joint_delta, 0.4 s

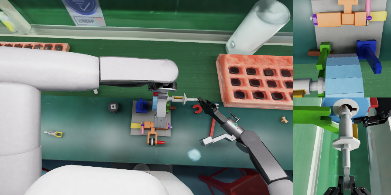R joints -34 61 -2 -93 -58 -31 -42, 372 -267 173, 71 70 -1, 0 1 100, 10. L joints -106 3 111 -89 1 -5 -69, 404 -77 207, 26 -1 -96, 2 100 0, 52. Camera 142 -32 841, 33 1 -94, 4 -100 0

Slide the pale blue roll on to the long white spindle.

R502494496488502508511490 L500500500500500500500484
